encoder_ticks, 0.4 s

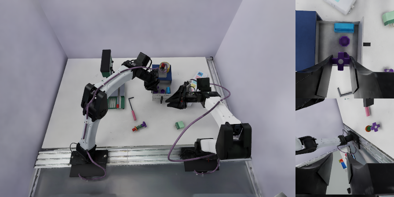R joints 1 72 44 -28 -63 48, 231 -135 205, 24 90 -38, -27 -31 -91, 30. L joints -37 124 112 -44 39 43, 365 -79 160, -3 -76 -65, -100 3 0, 37. Camera -184 -2 954, 51 -2 -86, -3 -100 1
2064,2869,2549,1733,1328,2599,30,1626,3460,3321,1546,2488,2538,37

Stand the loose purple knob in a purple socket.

2064,2869,2549,1733,1328,2599,30,1619,3457,3316,1541,2486,2546,0
